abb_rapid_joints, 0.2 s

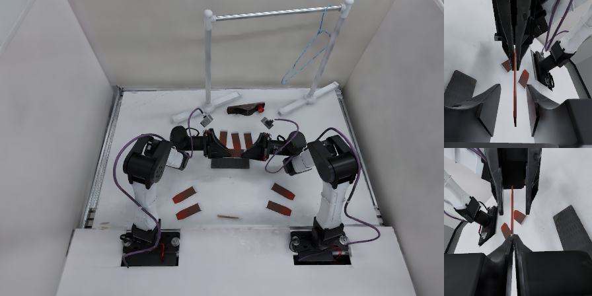R joints 17 115 40 83 -69 53, 299 -38 132, 7 100 5, 69 -2 -73, 2. L joints -18 117 46 78 72 -52, 307 26 136, -1 -100 4, -70 3 72, 32. Camera -162 53 978, 50 -1 -87, -1 -100 0
T_ROB_R: MoveAbsJ [16.5,115.0,39.7,83.2,-68.7,53.0], vmax, fine, tool0;
T_ROB_R: g_MoveTo 1.9;
T_ROB_L: MoveAbsJ [-18.3,117.3,46.2,78.3,72.3,-52.1], vmax, fine, tool0;
T_ROB_L: g_MoveTo 31.8;

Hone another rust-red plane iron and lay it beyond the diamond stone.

T_ROB_R: MoveAbsJ [16.5,114.5,39.7,82.4,-68.2,51.9], vmax, fine, tool0;
T_ROB_R: g_MoveTo 0.0;
T_ROB_L: g_MoveTo 0.0;
